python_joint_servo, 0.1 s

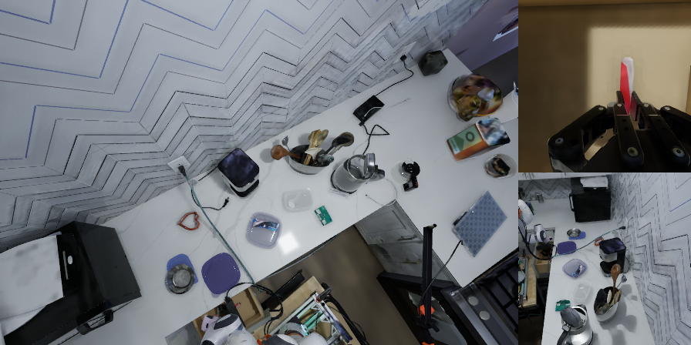R joints 3 8 30 -159 -52 155 -2, 283 174 -157, 9 -27 -96, -99 11 -12, 14. Camera 426 -112 1348, 24 -18 -95, -60 -80 0
arm.servo_j([0.047, 0.147, 0.518, -2.769, -0.909, 2.701, -0.030])
arm.gripper.move(0.014)

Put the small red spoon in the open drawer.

arm.servo_j([0.052, 0.144, 0.519, -2.769, -0.906, 2.697, -0.031])
arm.gripper.move(0.000)
